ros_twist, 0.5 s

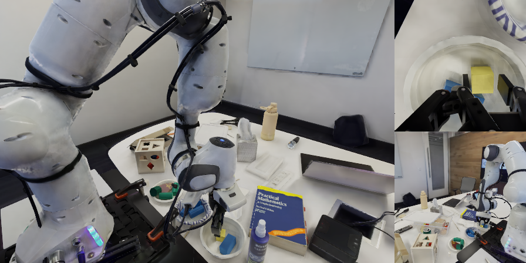R 341 -180 57, -1 0 -100, 88 47 -1, 41. Camera -25 -455 650, 63 64 -43, 71 -71 -2

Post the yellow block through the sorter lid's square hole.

twist: {linear: {x: 0.001, y: 0.001, z: -0.020}, angular: {x: 0.00, y: 0.00, z: 0.00}}
gripper: {position: 0.040}
